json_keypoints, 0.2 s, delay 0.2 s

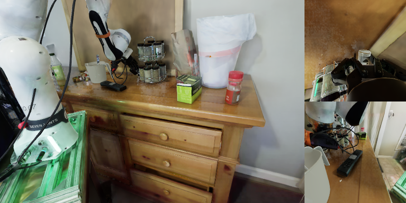R 457 458 29, 57 17 -80, 24 90 36, 54. Camera 227 -579 348, 25 85 -46, 94 -32 -8
{"arm": {"points": [388.7, 437.3, 125.2, 448.3, 424.5, 15.3, 466.1, 491.5, 42.4]}}

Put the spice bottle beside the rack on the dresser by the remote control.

{"arm": {"points": [387.4, 439.7, 125.0, 447.5, 426.7, 15.6, 465.2, 493.3, 42.3]}}
